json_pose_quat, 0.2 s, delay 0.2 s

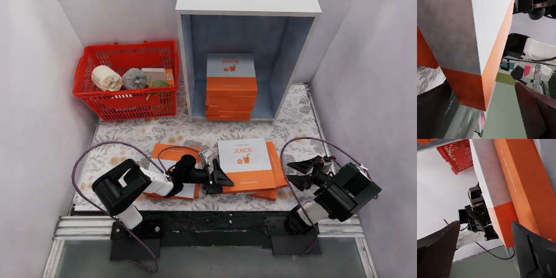R 184 -299 129, 68 68 -27, -31 -7 -95, 67. L 137 -49 98, 4 -96 -28, -1 -28 96, 85. Camera -168 29 962, 52 -1 -86, -3 -100 0
{"right": {"position": [0.184, -0.299, 0.129], "rotation": [0.575, -0.707, 0.369, -0.184], "gripper": 0.067}, "left": {"position": [0.137, -0.049, 0.098], "rotation": [0.600, 0.800, 0.007, 0.019], "gripper": 0.085}}

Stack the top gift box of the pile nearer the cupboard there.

{"right": {"rotation": [0.575, -0.707, 0.368, -0.184]}, "left": {"position": [0.148, -0.051, 0.090], "rotation": [0.590, 0.808, 0.009, 0.001]}}
